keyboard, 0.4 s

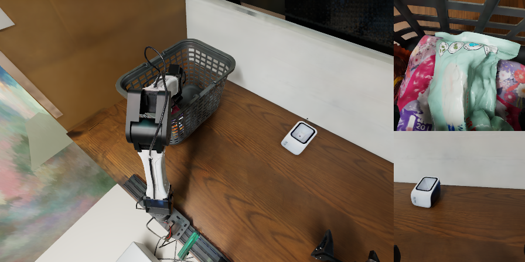R 391 567 30, 47 7 88, 88 -4 -47, 97. L -153 642 564, -37 87 32, 60 -3 80, 97. Camera 755, 0 83 56, 100 0 0

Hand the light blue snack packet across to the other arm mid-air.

L> a1 f13
